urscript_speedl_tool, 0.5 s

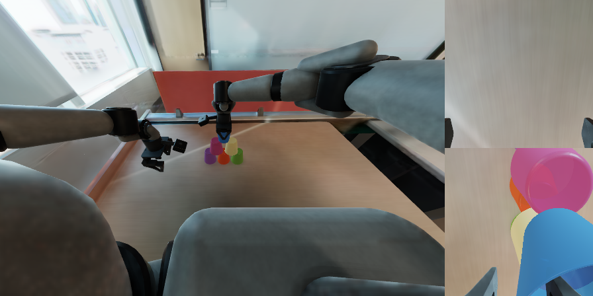R 5 398 466, 1 100 4, 0 -4 100, 31. L -240 406 315, -1 100 0, 0 0 -100, 84. Base. Camera 628, 0 72 69, 100 0 0

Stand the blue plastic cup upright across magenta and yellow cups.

speedl(in_tool([-0.029, -0.035, -0.143, 0.00, 0.00, -0.02]), a=5) # right
rq_move(49) # right
speedl(in_tool([0.000, 0.000, 0.000, 0.00, 0.00, 0.00]), a=5) # left
rq_move(16) # left
set_base([0.000, 0.000, 0.000])
